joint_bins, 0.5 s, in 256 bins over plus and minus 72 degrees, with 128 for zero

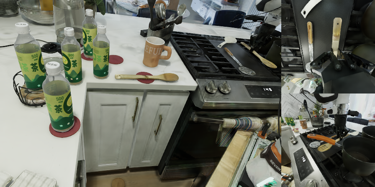R joints -40 29 -29 -88 16 114 145, 312 -614 84, 1 -1 -100, -60 -80 0, 25. Camera 210 625 461, 44 -64 -63, -74 -66 15

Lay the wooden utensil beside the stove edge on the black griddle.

130 130 128 122 130 135 127 0
